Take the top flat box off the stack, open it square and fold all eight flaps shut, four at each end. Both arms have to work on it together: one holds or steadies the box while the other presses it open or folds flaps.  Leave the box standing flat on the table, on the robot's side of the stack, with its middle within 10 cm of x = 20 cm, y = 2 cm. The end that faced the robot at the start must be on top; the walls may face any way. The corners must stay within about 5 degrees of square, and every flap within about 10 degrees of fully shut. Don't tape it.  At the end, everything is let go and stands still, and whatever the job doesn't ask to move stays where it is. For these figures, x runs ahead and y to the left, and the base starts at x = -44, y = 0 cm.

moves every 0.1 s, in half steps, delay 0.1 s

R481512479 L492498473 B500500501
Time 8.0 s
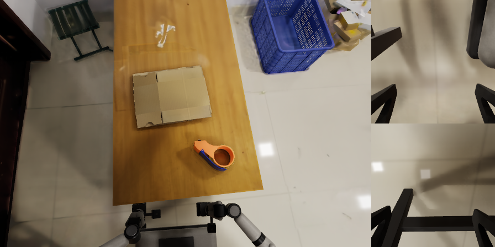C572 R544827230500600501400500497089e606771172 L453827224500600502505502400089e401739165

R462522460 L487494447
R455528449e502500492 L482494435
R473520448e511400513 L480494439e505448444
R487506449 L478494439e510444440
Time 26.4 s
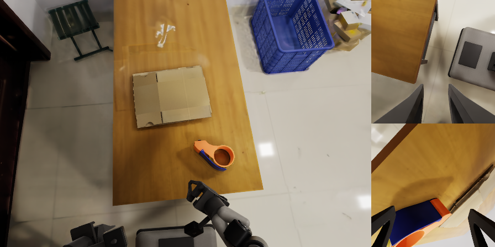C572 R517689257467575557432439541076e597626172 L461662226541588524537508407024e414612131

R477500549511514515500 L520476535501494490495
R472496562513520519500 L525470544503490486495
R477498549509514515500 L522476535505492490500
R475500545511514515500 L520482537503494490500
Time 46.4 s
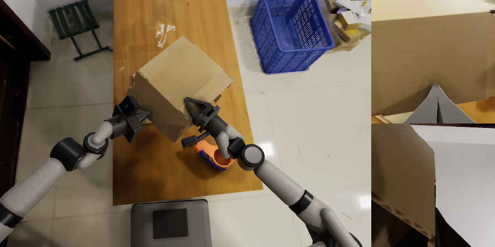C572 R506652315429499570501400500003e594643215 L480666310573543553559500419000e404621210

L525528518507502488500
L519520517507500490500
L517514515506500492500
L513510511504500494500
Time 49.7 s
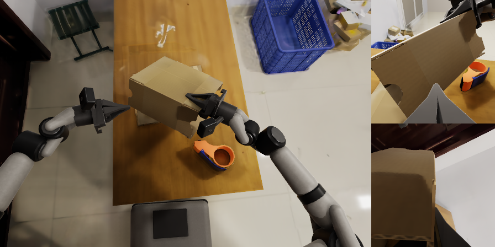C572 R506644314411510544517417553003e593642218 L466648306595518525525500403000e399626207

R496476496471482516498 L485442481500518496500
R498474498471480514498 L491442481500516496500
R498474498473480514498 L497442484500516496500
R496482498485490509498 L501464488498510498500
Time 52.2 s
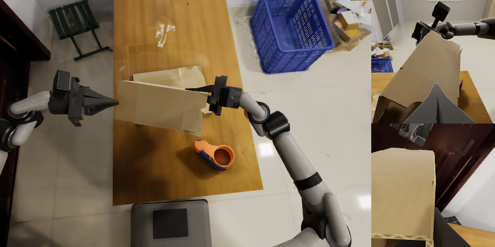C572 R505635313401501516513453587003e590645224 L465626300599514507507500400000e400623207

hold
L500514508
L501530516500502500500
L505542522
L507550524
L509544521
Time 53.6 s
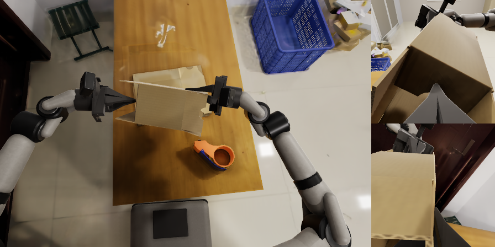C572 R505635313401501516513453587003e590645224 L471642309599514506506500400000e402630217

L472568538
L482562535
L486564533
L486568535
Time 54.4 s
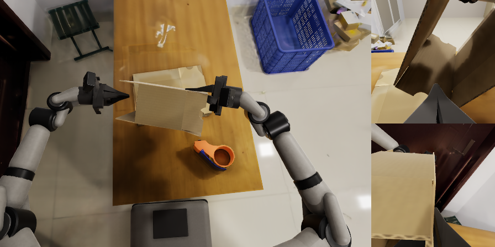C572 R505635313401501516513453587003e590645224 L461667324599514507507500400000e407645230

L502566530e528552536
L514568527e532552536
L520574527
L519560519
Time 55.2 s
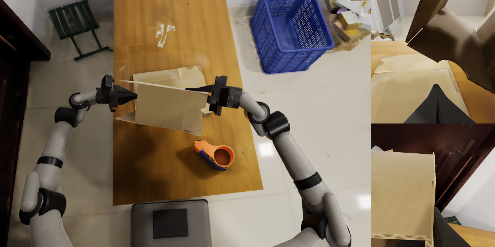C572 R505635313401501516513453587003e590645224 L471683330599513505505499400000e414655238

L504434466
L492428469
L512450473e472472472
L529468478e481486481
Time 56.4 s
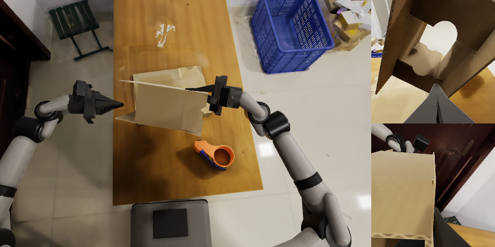C572 R505635313401501516513453587003e590645224 L459656307599514505505501400000e397638216

L485526447
L500532440
L501530458
L517516481
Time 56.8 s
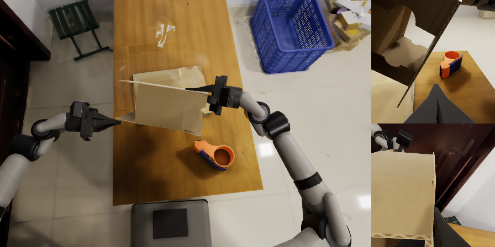C572 R505635313401501516513453587003e590645224 L459661296599514504504500400000e394636208

L543506489
L545492513
L529474544
L526462564
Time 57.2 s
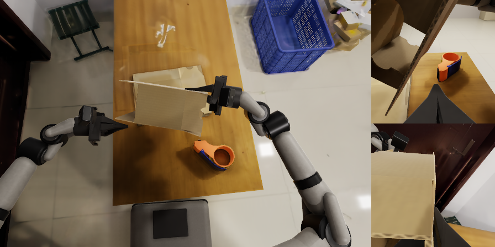C572 R505635313401501516513453587003e590645224 L464660299599514506506499400000e395636209

L534464560
L526480536
L533488518
L541492517
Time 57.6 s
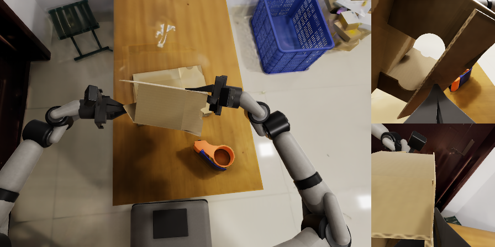C572 R505635313401501516513453587003e590645224 L469655307599513505505499400000e398638217

L506486530
L466482540
L441486547e510516527
L464496528e505516518
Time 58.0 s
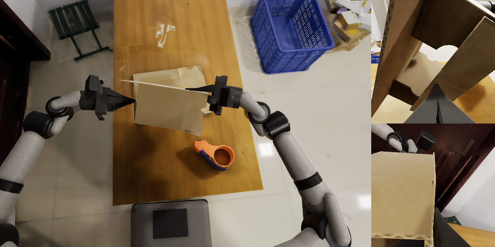C572 R505635313401501516513453587003e590645224 L465650315599514507507501400000e401639222

L484498531
L483498547
L474482561
L499478556
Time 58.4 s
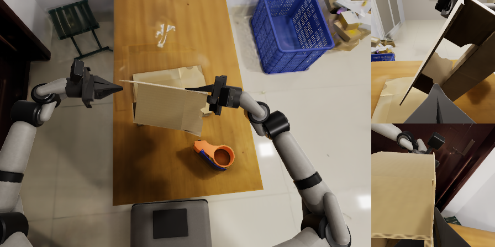C572 R505635313401501516513453587003e590645224 L458648324599513507507500400000e406640229

L521468557
L527468548
L546480527
L563492512
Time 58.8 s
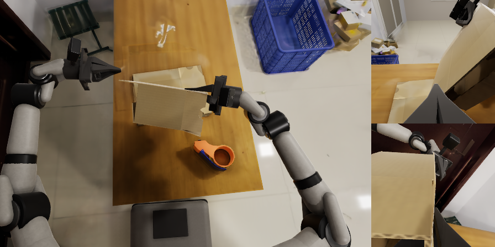C572 R505635313401501515513453587003e590645224 L462642333599513507507500400000e414640237

L549510481
L533526452
L500524468
L477532479498494502500e460516472
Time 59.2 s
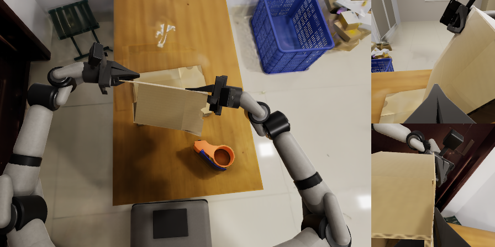C572 R505635313401501516513453587003e590645224 L472643327599514503503501400000e411640234

L492530469e460516470
L500526464
L494524474
L495520488
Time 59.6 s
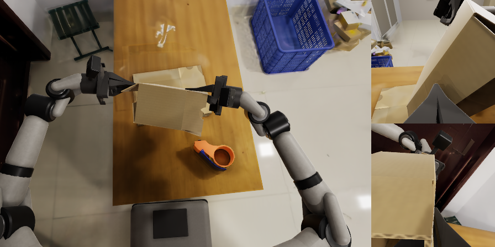C572 R505635313401501516513453587003e590645224 L471646320599514504504500400000e405641229

L502516492
L511512491
L513512489
L508512492
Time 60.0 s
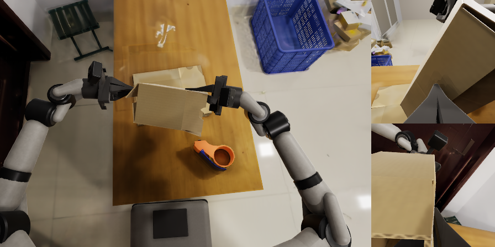C572 R505635313401501516513453587003e590645224 L473647318599514505505500400000e404641227

L506514494
L506512494
L508512494
L508512494
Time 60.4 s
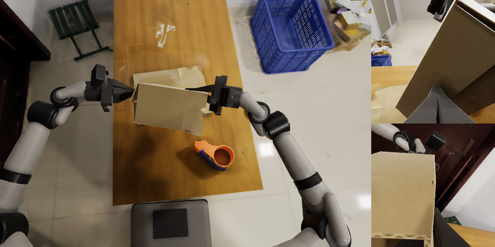C572 R505635313401501516513453587003e590645224 L474648317599514505505500400000e403641226

L504512496
L500510498
L498510502
L500508502
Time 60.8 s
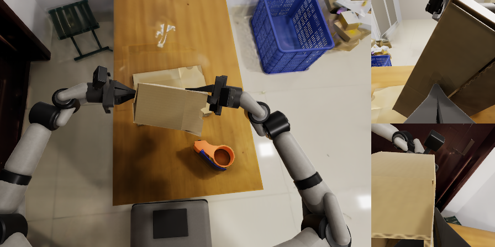C572 R505635313401501516513453587003e590645224 L475648316599514505505500400000e403641226

L500510502
L500510502
L500506500
hold
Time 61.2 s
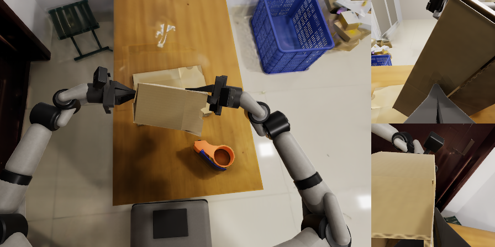C572 R505635313401501516513453587003e590645224 L475650317599514505505500400000e402641225

hold
hold
R496498498498500494498 L473500490500498502514
R492500496497500486498 L443500481500496502513
R490498493497500482498 L423500477498494504511
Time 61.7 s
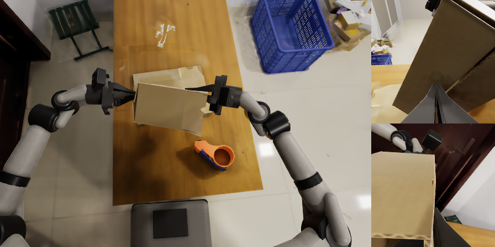C572 R505635314401505516512454588003e590644224 L470649315599515507507501400010e401640223

R490496493499498488498 L447500483
R483504487497498480498 L455502475498496504510
R475514484494500470498 L448504463498494504510
R475504482497498476498 L454504469498494504507
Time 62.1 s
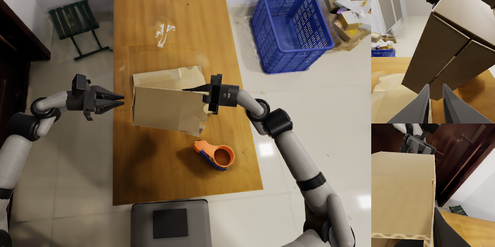C572 R502638312403520516506456590003e589640224 L460650310598517510510499401019e397637215

R473502482498498474498 L454504473500490504509
R467520482494500466498 L460506462500492506508
R455520475494498462498 L458510457498490506510
R456514473494498462498 L454506463498488506507
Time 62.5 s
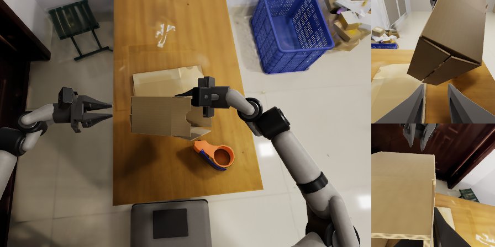C572 R497641309411542515497460591003e586634225 L451652303597521516517499401029e393633205

R457514475494498462498 L458504461498488506510
R455518475494498462498 L460504462500488508507
R456518473494498462498 L460500462500490508510
R456516473494498462498 L462498462500490506508
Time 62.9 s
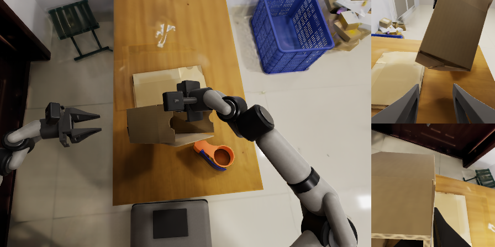C572 R489646305426566513487467594003e580628228 L443655295594525522524497403040e392628193

R455516475494498462498 L464500462500488506511
R453516477494498462498 L464500464500488508508
R455520477494498462498 L466496468500488508512
R451520475494498462498 L468498468499486510509
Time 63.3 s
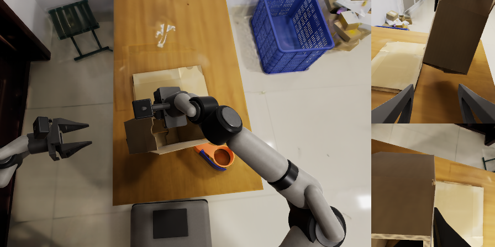C572 R481652300447584508478477595003e569622233 L437656287591530529532497405053e393624183

R450522473494500462498 L470500468499486510512
R450522473494500462498 L470500470499486510509
R450522473494498462498 L470502470499486510513
R449524475494498462498 L472502468499486510510
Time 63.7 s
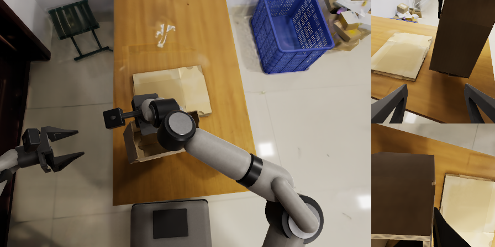C572 R472658295472596503474489596003e553616238 L431658281586534538541497409068e396620174

R451536475494498464498 L470504460499486512511
R455550475494500466498 L471504452497486512507
R473534484497500478498 L480502467498490508505
R488534493499500490498 L486500469500494506500
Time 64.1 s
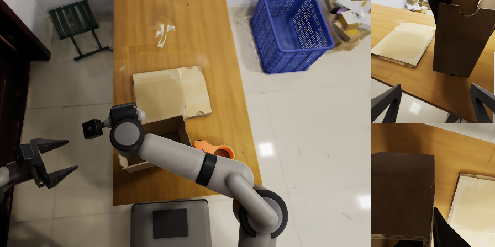C572 R463667290494600498471500596003e538613240 L426659273580539545550499413078e400617164

R502536504500502496498e488500499 L490504463500496506500
R506544506500502494498e490500499 L490504461500496506500
R502534500 L492498469502496506500
R494516498 L497498482
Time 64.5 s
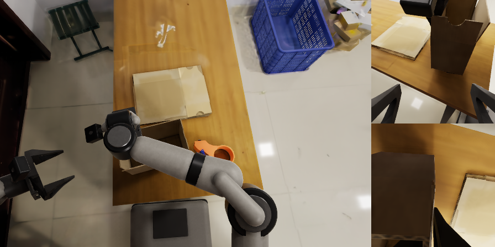C572 R464674291497600499473501596003e535614240 L425660266578541547553499415079e403616158

R498514500 L499498486
R498518498 L501498486
R498520496 L501498484
R498520496 L501498488
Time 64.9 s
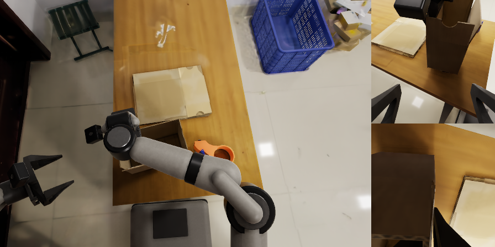C572 R464676292497600500472499596003e535615241 L424661264577542548554499416079e405616155

R498514498 L501498490
R500512498e494496498 L503498488
R500512496e494494498 L503498488
R500512498 L503498488
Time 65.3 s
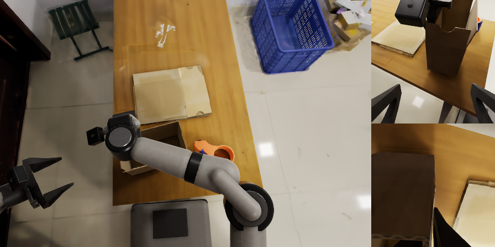C572 R464681291498600498473501596003e535616242 L424661263577542549554500416079e406615153

R496502502 L503498490
L503496492
L502496494
L502498496
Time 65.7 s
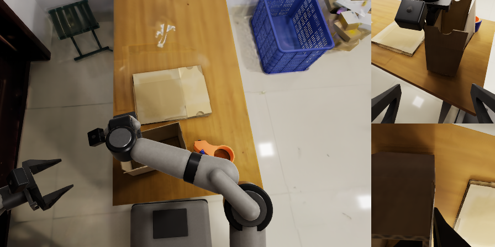C572 R464681291497600499472500596003e535616242 L424661262577542549554500416079e406615153

L502498496
L502498496
hold
hold
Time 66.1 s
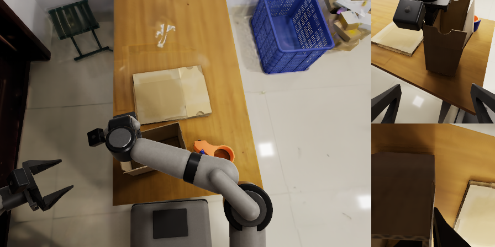C572 R464681291497600499472500596003e535616242 L425661261577542548553500415079e407615152

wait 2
R500502500
R500508502
R502510500
R502510500
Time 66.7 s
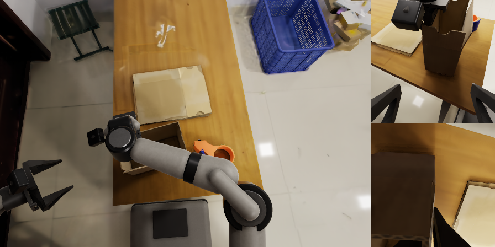C572 R463681291497600500472499596003e534616242 L425661261577542548553500415079e407615152

R504512500
R502512500
R502512498
R500512498
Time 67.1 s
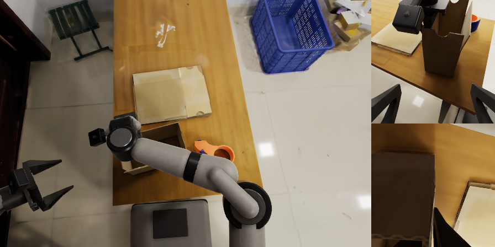C572 R464683292497600500472500596003e535617242 L425661261577542548553500415079e407615152

R502512500
R502512500
R500500500
R500500500
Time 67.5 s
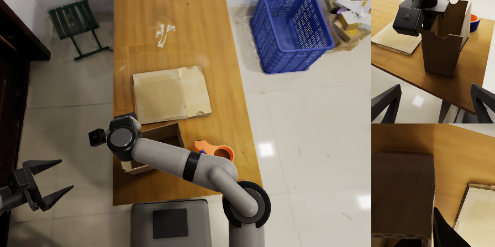C572 R463684292497600500472499596003e534618243 L425661261577542548553500415079e407615152

hold
hold
hold
R502500498500500500514
R502500500500500500509
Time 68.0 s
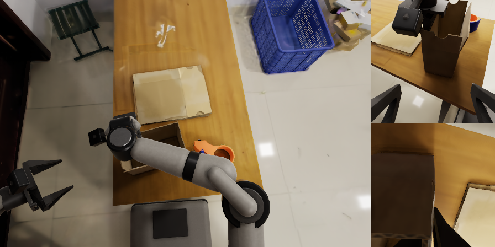C572 R463684292497600500472499596004e534618243 L425661261577542548553500415079e407615152

R502498500500500500517
R502498500502500500511
R499452516502500498507
R496410530502500494500
